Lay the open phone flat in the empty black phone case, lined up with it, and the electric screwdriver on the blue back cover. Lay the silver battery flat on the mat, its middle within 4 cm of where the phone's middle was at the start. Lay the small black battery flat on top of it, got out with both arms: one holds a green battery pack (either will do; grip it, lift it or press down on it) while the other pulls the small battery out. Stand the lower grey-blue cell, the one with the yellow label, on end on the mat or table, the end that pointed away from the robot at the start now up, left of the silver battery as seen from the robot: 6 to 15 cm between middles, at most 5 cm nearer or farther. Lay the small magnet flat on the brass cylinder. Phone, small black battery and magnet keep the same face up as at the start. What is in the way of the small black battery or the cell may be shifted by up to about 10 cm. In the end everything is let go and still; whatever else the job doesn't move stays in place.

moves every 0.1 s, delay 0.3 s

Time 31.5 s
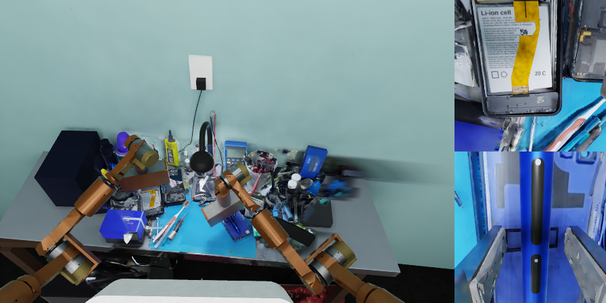C547 R505737386511597523585479548032e558688316 L432722401498600509597500524085e389685332

hold
hold
R499483497
R498465494
R498476497
R499494499
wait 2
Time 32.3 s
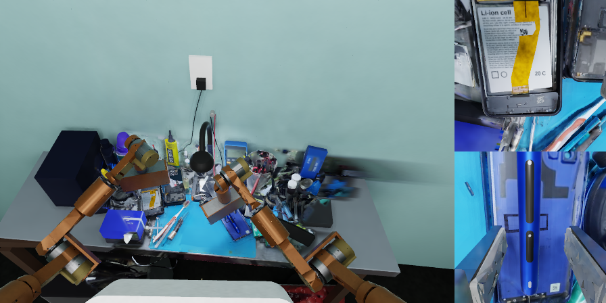C547 R504728385511596524585478548032e558687317 L432722401498600509597500524085e389685332

hold
R500499498498492500540
R499497497495484499540
R499497497494482498533
R499497497495482498512
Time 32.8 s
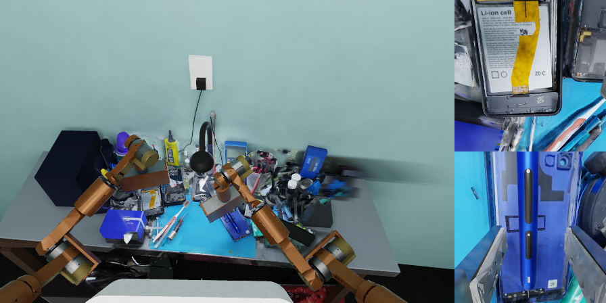C547 R504728384510597523582479553051e558686318 L432722401498600509597500524085e389685332

R500497496495482499500
R500497496495482499500
R500497496495482498500
R499497496495482498500
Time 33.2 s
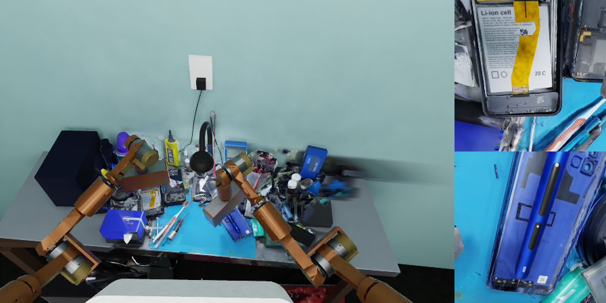C547 R503727383507598518567482572084e560685320 L432722401498600509597500524085e389685332

R499497496494482499500
R500497497494482499500
R501497498495483498500e496495502
R501498498495483498500e494495501
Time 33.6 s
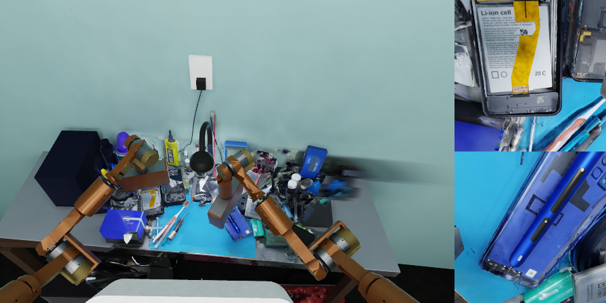C547 R503726380505599510541488591084e561683323 L432722401498600509597500524085e389685332

R500499497495482499500
R501498497494482499500
R502498498496482499500
R501498499497482499500
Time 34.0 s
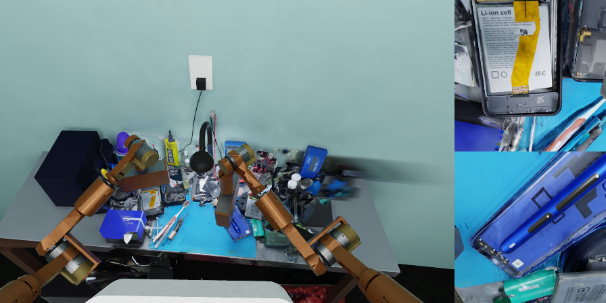C547 R504726380506600504515495599084e560681325 L432722401498600509597500524085e389685332

R502499500498481499500
R502499499499481500500
R504499500499481500500
R505499501499482500500
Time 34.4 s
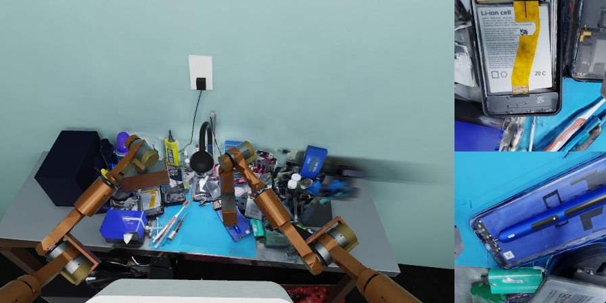C547 R505725379507600501490500600084e559680325 L432722401498600509597500524085e389685332

R505500502499482500500
R505500502499481500500
R505500502499481500500
R505500502499481500500
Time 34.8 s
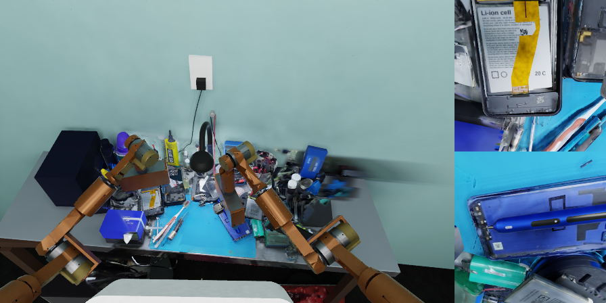C547 R506725379507600501459502591084e561680326 L432722401498600509597500524085e389685332

R505500503499481500500
R505500503499481499500
R505500502498482499500
R505500502498482500500
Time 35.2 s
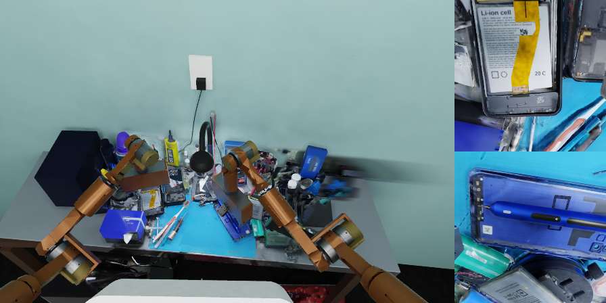C547 R508725380507600501434504575084e563680327 L432722401498600509597500524085e389685332

R505500502499481500500
R505500503499481500500
R507501504498482499500
R511502505498482498500
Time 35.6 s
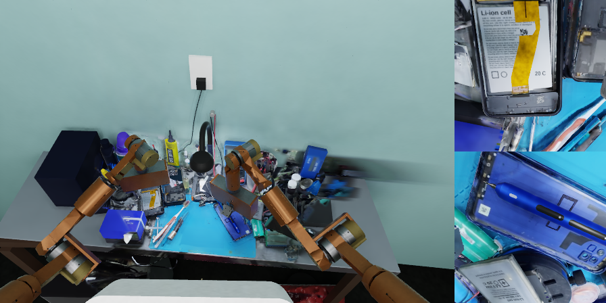C547 R510725381508600501416506554084e565680328 L432722401498600509597500524085e389685332

R515503507497486496500
R517503508496491495500
R515503507497493496500
R511503505498494497500
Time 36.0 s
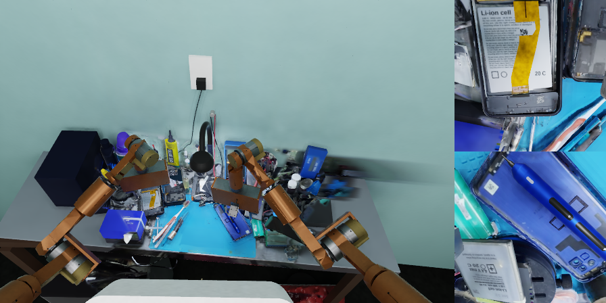C547 R515725383510599500405510530084e565680328 L432722401498600509597500524085e389685332

R510503503499498498500
R508503501
R506503501
R505502501
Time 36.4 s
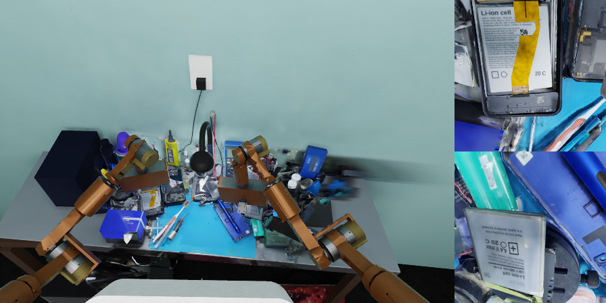C547 R520726385515599498404515522084e564679328 L432722401498600509597500524085e389685332

R505502501e498503496
R505502501e498503495
R504502500
R504501501
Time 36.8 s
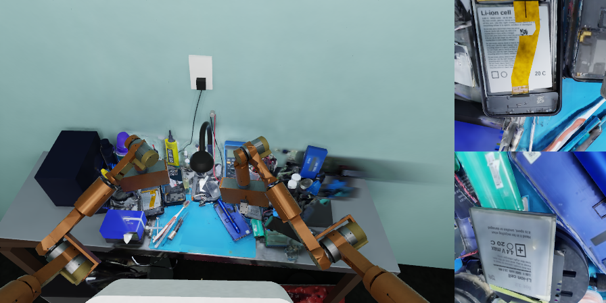C547 R522727386515599498404516522084e564680327 L432722401498600509597500524085e389685332

R503501501
hold
hold
hold
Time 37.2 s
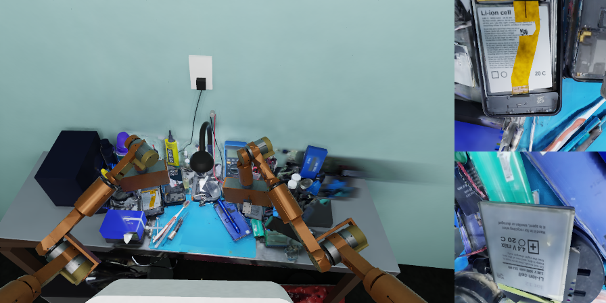C547 R524728386516599498404516523084e565681327 L432722401498600509597500524085e389685332

R501503497497498501500
R501506495494497501500
R501508495493498501500
R501508495493498501500
R501504498496498501500
hold
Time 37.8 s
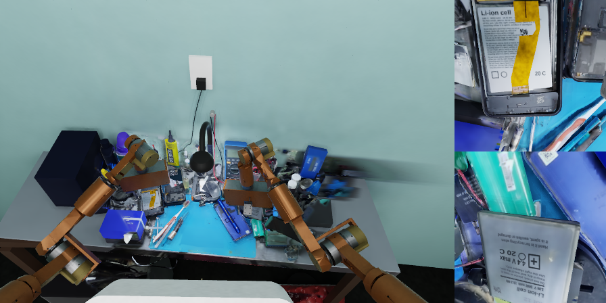C547 R524730384515599491403516518084e565681327 L432722401498600509597500524085e389685332

hold
R500503500
R500505500
R500505500
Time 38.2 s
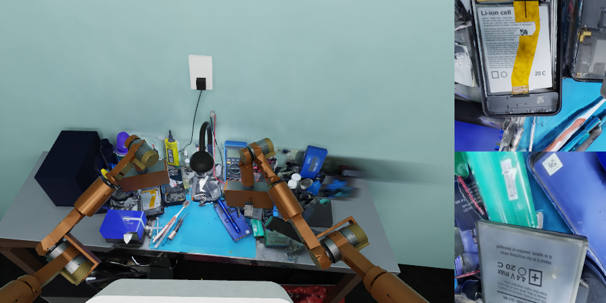C547 R525732383514598488403516516084e565680328 L432722401498600509597500524085e389685332

R500504500
R500504500
R500505500
R500504500
Re496501497
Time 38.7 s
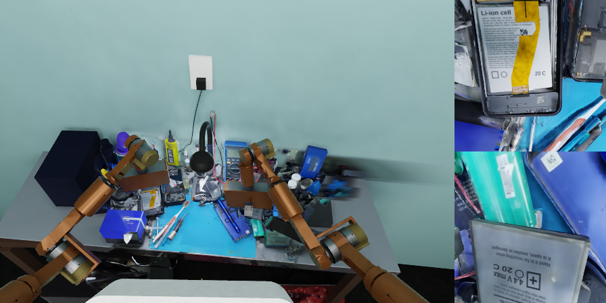C547 R524733384514598488403516516084e565680328 L432722401498600509597500524085e389685332

Re496501497
hold
hold
hold
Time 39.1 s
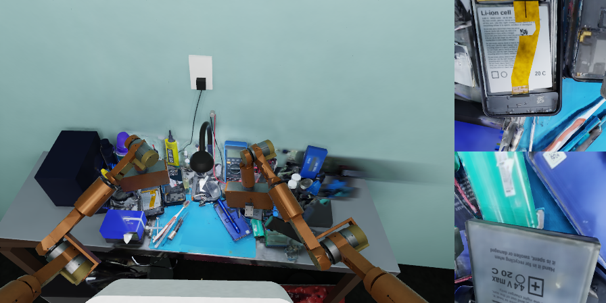C547 R525734384514598488403516516084e565680327 L432722401498600509597500524085e389685332

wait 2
R498500498500500500460
R497500497500500500460
R498501498500500500475
R499500500500500500478
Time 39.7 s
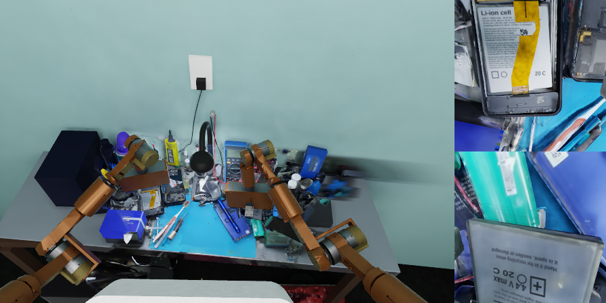C547 R525734384514598488403516516074e564680327 L432722401498600509597500524085e389685332

R496493498500500500478
R493487496500500500478
R485487488
R477488483
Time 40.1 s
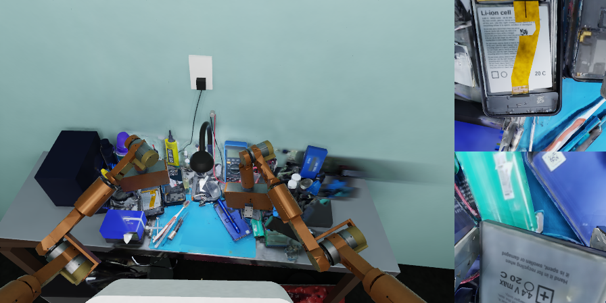C547 R524734383514598488403516516062e563680326 L432722401498600509597500524085e389685332

R476493484502505501490
R479496487505510501490
R483499489507513501490
R484500489507515502490
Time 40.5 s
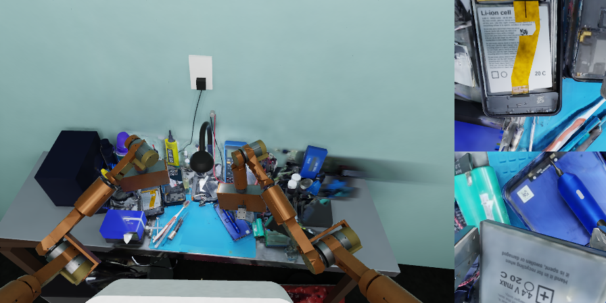C547 R515729378513599489403515519062e559681324 L432722401498600509597500524085e389685332

R484501491507516503490
R483501492508516503490
R483501492505517502490
R482502492502517502490e493501494
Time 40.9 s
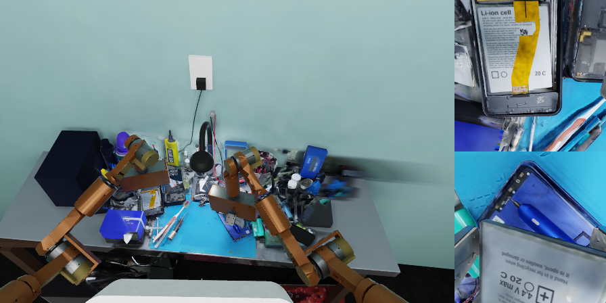C547 R509729374509600497410509542062e555684318 L432722401498600509597500524085e389685332

R482501494501517502490e494497499
R482501495500518502490
R481501496500518502490
R480501496500517502490
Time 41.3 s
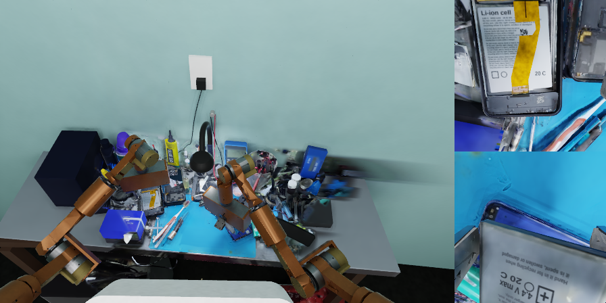C547 R502729371506600500421505562062e552686313 L432722401498600509597500524085e389685332

R480501496500517502490
R481501496500518502490e495496501
R481501496500518502490e497496503
R481501497500518502490
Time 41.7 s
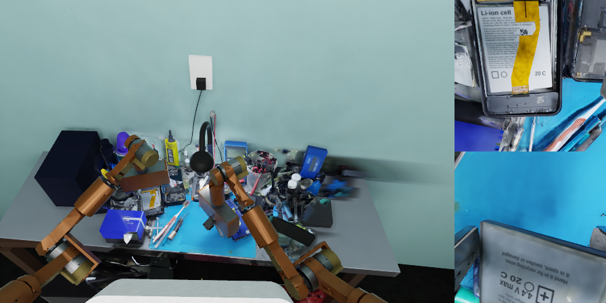C547 R493730369502600499443502582062e547684312 L432722401498600509597500524085e389685332

R481501496500518503490
R481501496500517503490
R482502496500517502490e495496500
R484502496500515501490e498497503
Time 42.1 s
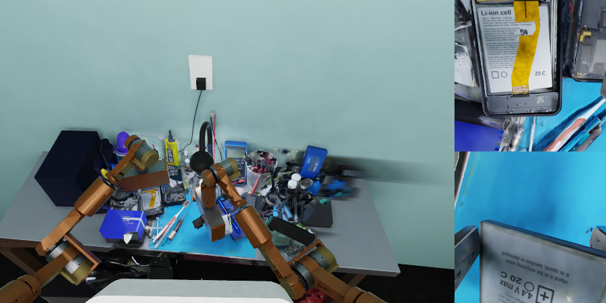C547 R486730368499600500468500595062e544682311 L432722401498600509597500524085e389685332

R489501498500510501490
R492502499500505501490
R493504499
R494504499500501500490
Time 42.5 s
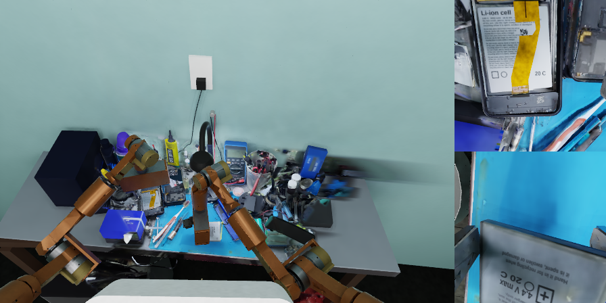C547 R479731367495600500489500599062e541681310 L432722401498600509597500524085e389685332

R495503500e503498507
R495503500500502500490e505498508
R496502501
R496503500
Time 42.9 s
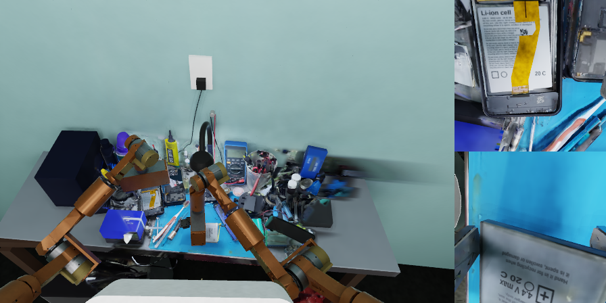C547 R476733366495600500491500600062e540680311 L432722401498600509597500524085e389685332

R496503500500501500490
R498501500
hold
hold
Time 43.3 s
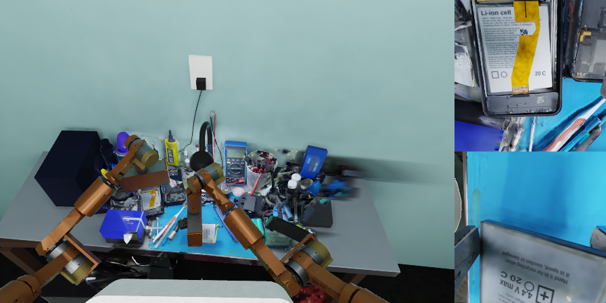C547 R475734367495600500493500600062e541679312 L432722401498600509597500524085e389685332

hold
R499505499500497501490
R498509499500495502490
R498508499500495502490
R499507499499495502490
R499504500499497501490
